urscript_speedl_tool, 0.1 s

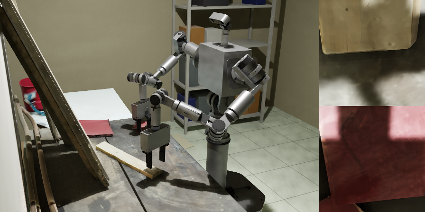R -86 806 1838, 3 100 0, -68 2 -73, 72. L -16 767 1371, 0 100 1, 69 0 72, 72. Camera 834, 0 34 94, 100 0 0

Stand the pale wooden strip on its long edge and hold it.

speedl(in_tool([0.018, 0.009, 0.009, 0.00, -0.02, -0.13]), a=5) # right
rq_move(3) # right
speedl(in_tool([0.000, 0.000, 0.000, 0.00, 0.00, 0.00]), a=5) # left
rq_move(0) # left
